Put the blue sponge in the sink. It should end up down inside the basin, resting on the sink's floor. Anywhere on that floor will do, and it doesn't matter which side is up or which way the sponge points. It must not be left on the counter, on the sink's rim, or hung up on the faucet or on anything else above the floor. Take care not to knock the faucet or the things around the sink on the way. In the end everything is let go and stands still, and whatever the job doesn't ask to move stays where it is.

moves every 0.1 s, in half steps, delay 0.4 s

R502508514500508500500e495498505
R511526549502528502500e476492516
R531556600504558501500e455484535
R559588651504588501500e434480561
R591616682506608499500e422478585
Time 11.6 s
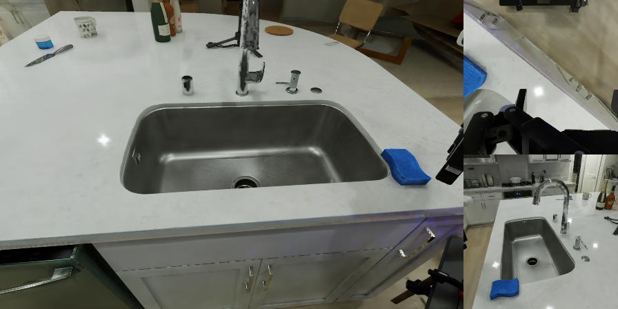C543 R595573317504600494429499429087e675488236

R618630690506616497500e421480603
R632630674507614495500e429488608
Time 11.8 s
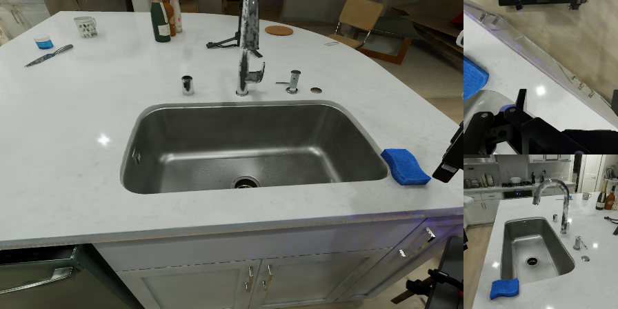C543 R596575321502600495422498437087e673488237

R626614639505598495500e444494600
R595582595505572493500e463498574
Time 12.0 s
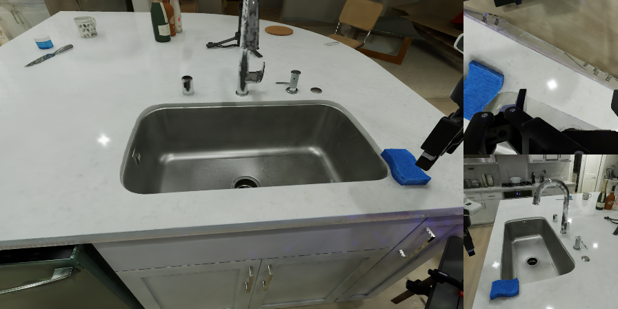C543 R601582334499600496408497460087e668486241

R553544553503542495500e480500543
R518512528503520495500
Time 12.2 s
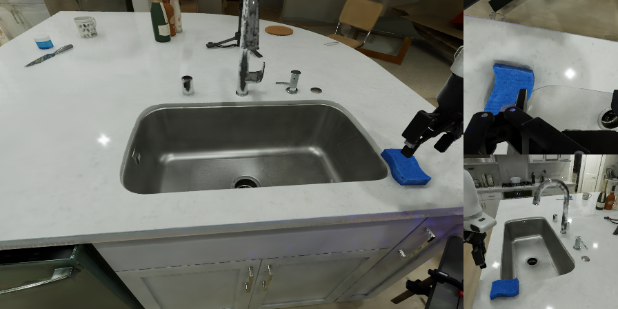C543 R611592348498600497401498489087e663485248

R502494514503508495500
R500488512504504497500
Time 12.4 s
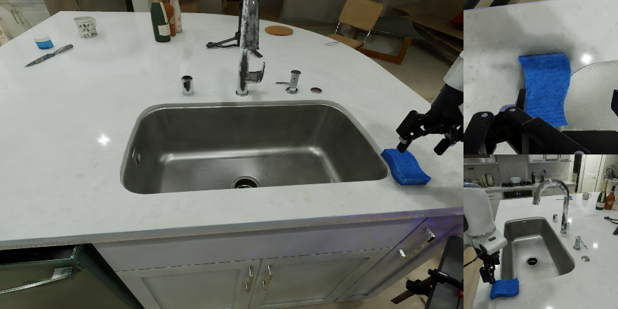C543 R621601356498600498401498511087e660485255

R500488510
R499490508
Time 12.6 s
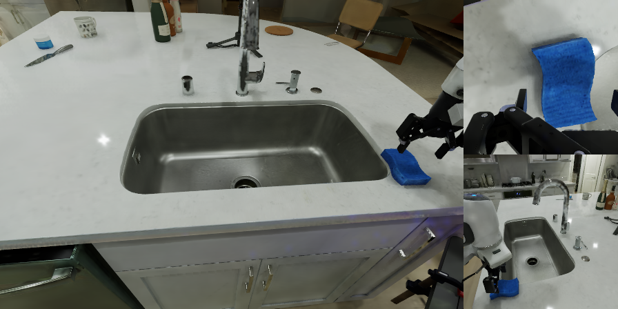C543 R623604358499600498402499518087e658485258

R501492506
R500494502
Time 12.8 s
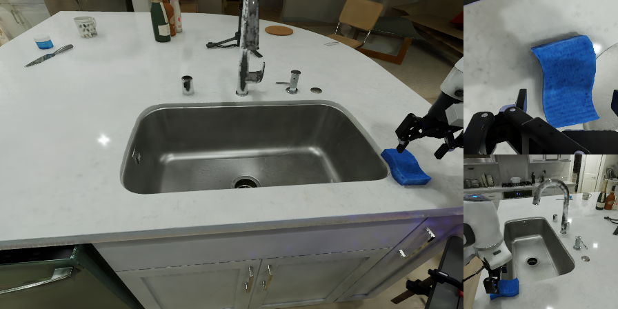C543 R623603359499600498402499519087e658485258

hold
hold
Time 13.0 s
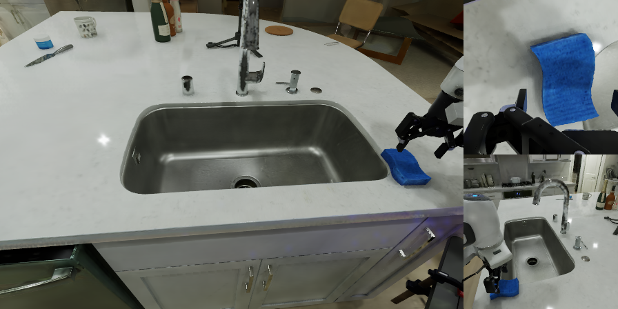C543 R623603359499600499402499520087e658485258

hold
hold
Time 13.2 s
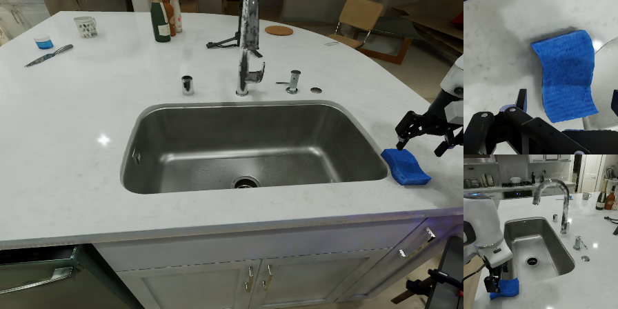C543 R623602360500600500402500520087e658485258

R497530496
R495558497
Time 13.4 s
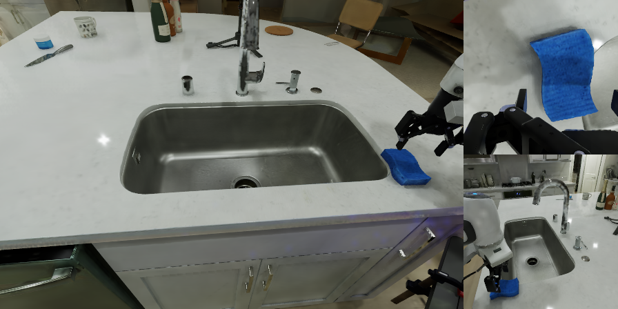C543 R623602360500600500402500520087e658485258

R491588497
R493582497
R496572499
R496556501
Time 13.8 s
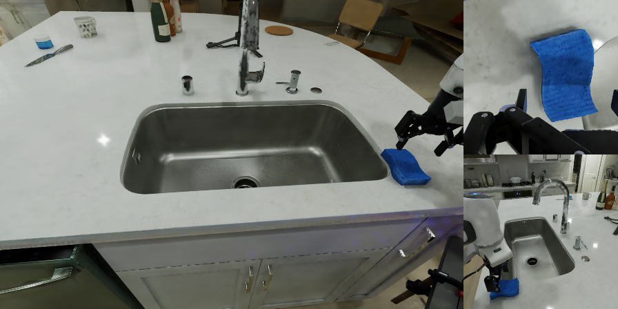C543 R623603360500600500402500520087e658485259

R496536503500502502460
R498526500500504502460
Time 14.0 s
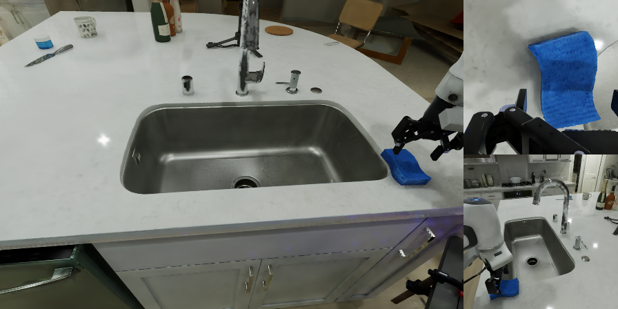C543 R622609359500600500402500520087e657485261

R498516500500504502460
R498512498500502502460
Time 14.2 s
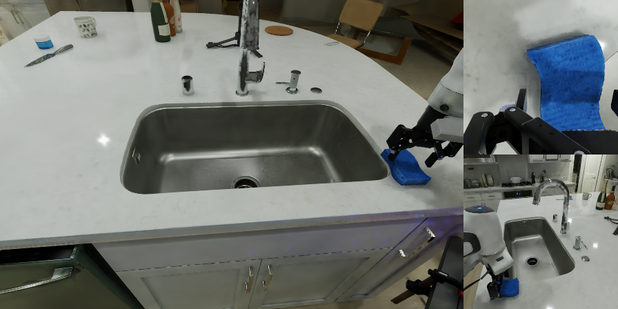C543 R622613359501600499402501520087e655486264

R498510498500502502460
R498510498500502502460
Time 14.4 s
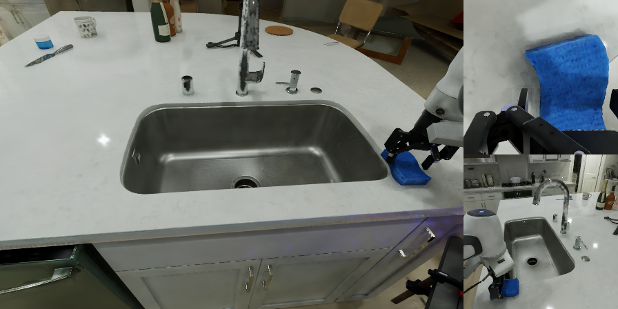C543 R622615360501600499402501520075e655486265

R498506498500502502460
R500502498500500502460
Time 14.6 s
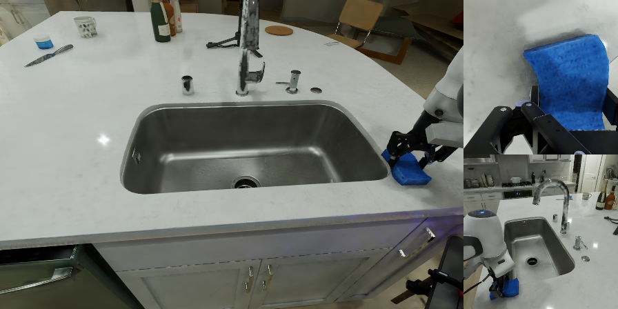C543 R622615360501600499402501520055e655486265

R494474503
R489446506
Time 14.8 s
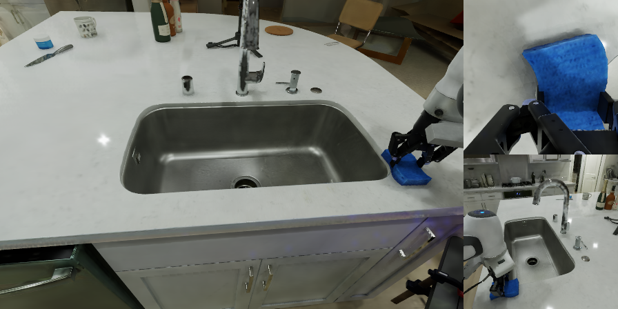C543 R622615360501600500402501520054e655486265

R478420514
R470402517
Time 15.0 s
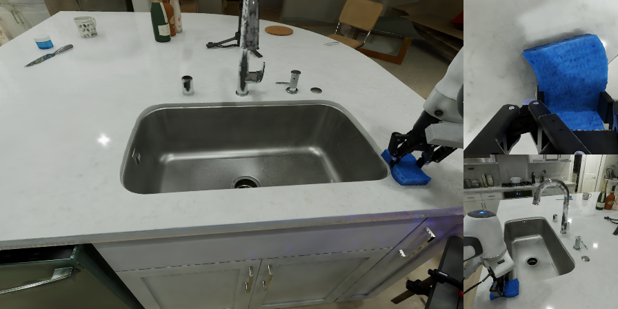C543 R622615360501600500402501521054e655486265

R477420510
R486446502
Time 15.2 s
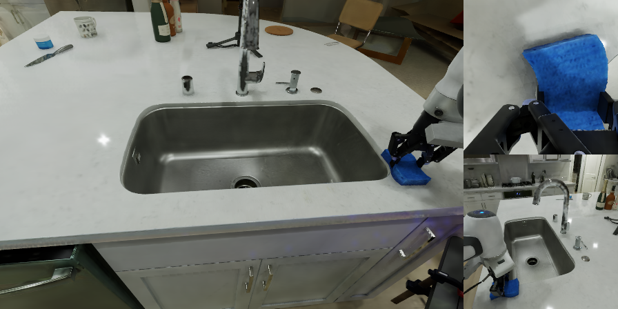C543 R622614361500600501402500521054e655486265

R495472495
R498484490
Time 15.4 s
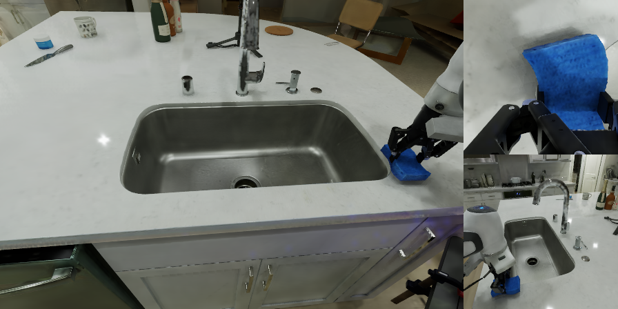C543 R620609363500600501402500520054e655486264

R500488490
R498488490
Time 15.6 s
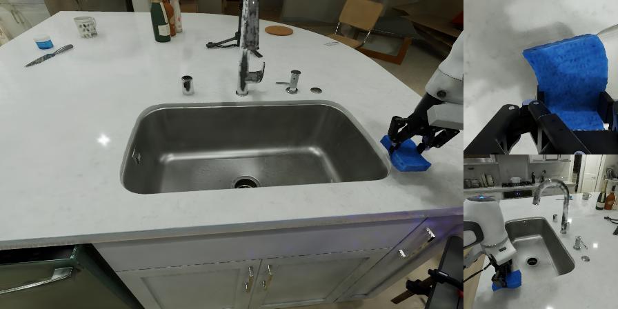C543 R618604364500600502402499520054e656485262

R499488494
R497488496
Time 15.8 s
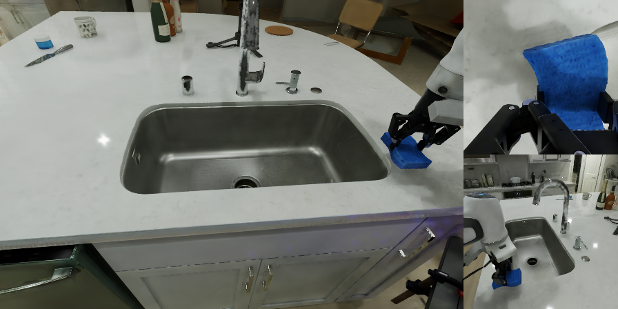C543 R618604364500600502402499520054e656485262

R497492496
R500496498
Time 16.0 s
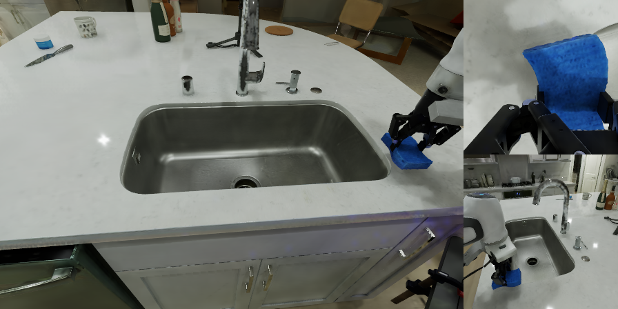C543 R619603363500600501402500520054e656485262

hold
hold
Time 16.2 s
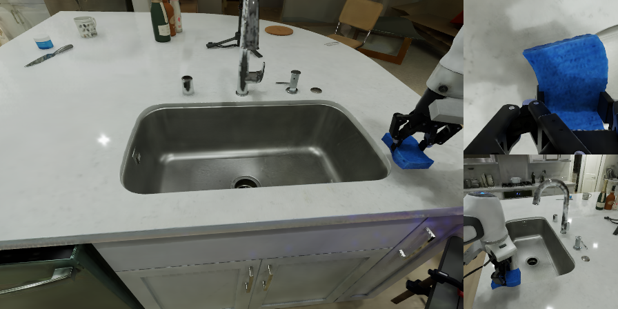C543 R618603363501600500402501520054e656485262

hold
hold
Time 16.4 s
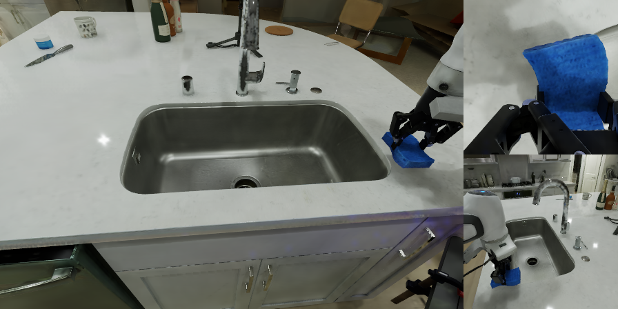C543 R618602363500600500402500521054e656485262

R478504517
R455508537
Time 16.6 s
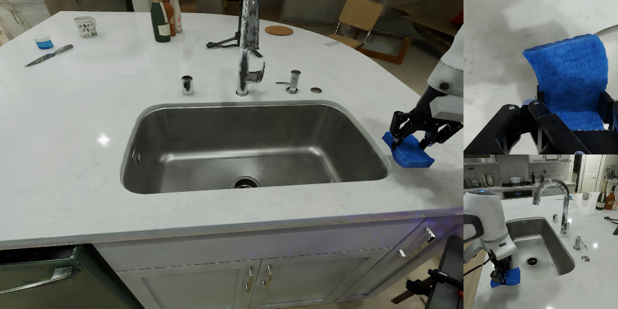C543 R618602363500600500402500521054e656485262

R433512555
R441516553
R436530560
R433540563
R426544570
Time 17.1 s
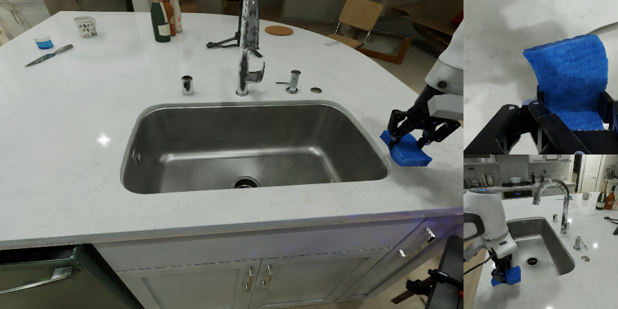C543 R614601365499600500402499520054e655486264

R438540560
R439548562
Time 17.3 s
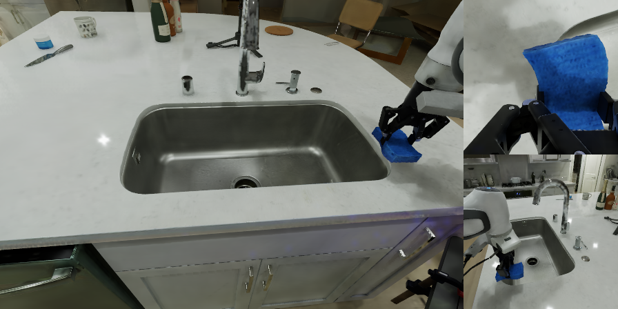C543 R610602368499600500402499520054e652486267

R437556564
R431562567
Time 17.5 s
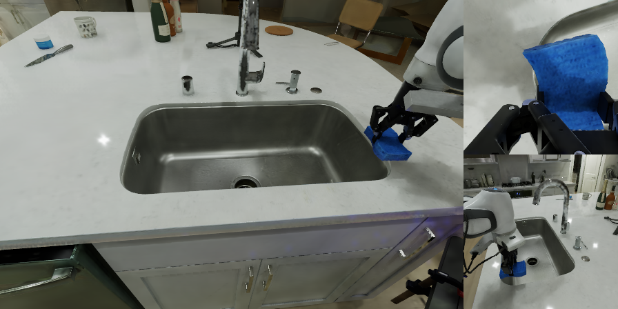C543 R606603371499600500402499520054e649487272

R442554559
R442564559
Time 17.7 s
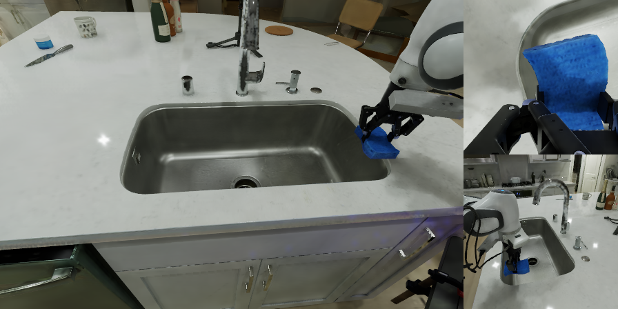C543 R602606374500600499402500520054e646489276

R443572561
R439580564
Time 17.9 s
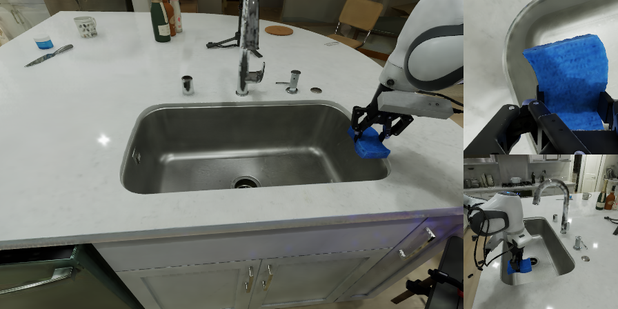C543 R598609377500600498402500520054e644491281

R448568555
R450576554
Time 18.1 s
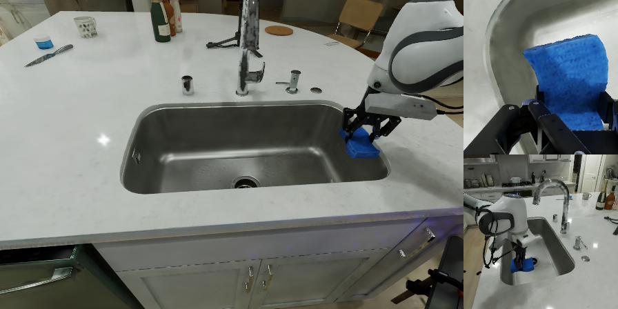C543 R594612380500600498402501520054e641493285

R451582552
R448590555
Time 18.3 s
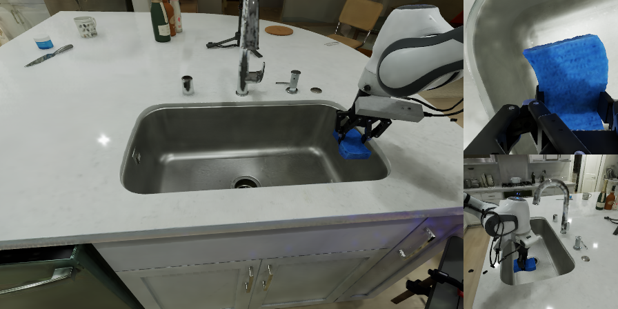C543 R591616383500600498402500520054e638496289

R457578547
R458584545
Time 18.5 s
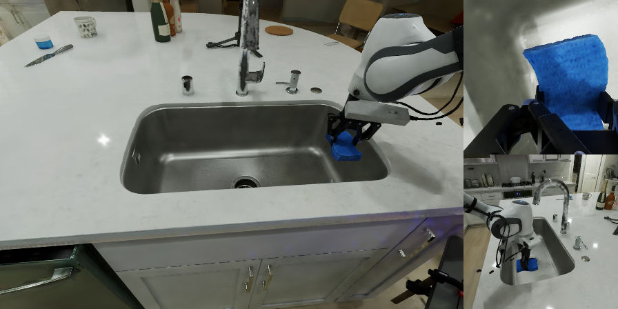C543 R588620385500600498402501520054e635499293

R460590544
R458598545
